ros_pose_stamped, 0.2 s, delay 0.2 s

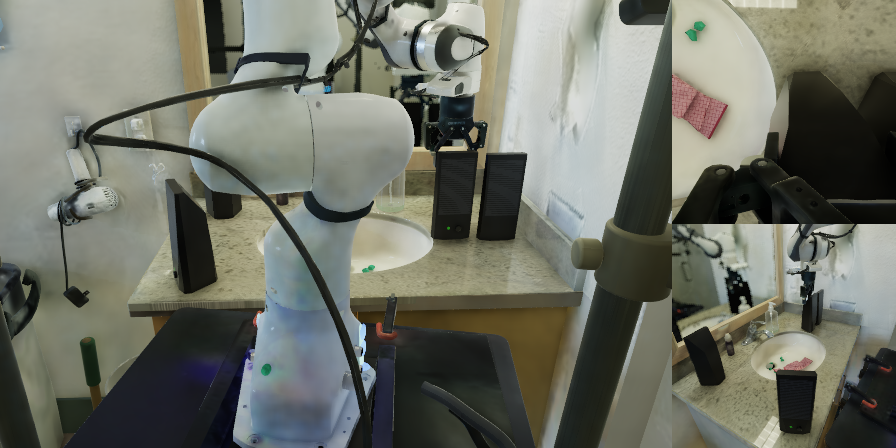R 607 -218 175, 2 -1 -100, 21 -98 1, 73. Camera -564 -122 526, 90 14 -40, 15 -99 0
pose: {position: {x: 0.6072, y: -0.2178, z: 0.1749}, orientation: {x: 0.995, y: 0.103, z: 0.010, w: 0.004}}
gripper: {position: 0.0728}

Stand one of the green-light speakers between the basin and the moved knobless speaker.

pose: {position: {x: 0.6064, y: -0.2198, z: 0.1685}, orientation: {x: 0.995, y: 0.103, z: 0.010, w: 0.003}}
gripper: {position: 0.0876}
